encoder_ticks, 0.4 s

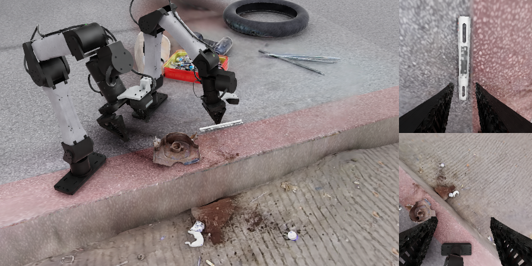R joints -14 78 100 -84 -6 -12, 279 -281 312, 48 -1 -88, -2 -100 0, 94. L joints -8 96 59 -46 -7 -53, 309 207 45, 13 10 -99, 70 -71 2, 41. Camera 754 -940 881, -33 73 -59, 91 41 0
1886,2933,3182,1095,1984,1911,94,1955,3141,2723,1522,1970,1449,41

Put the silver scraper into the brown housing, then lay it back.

1886,2933,3182,1095,1984,1911,94,1951,3147,2714,1520,1953,1441,40
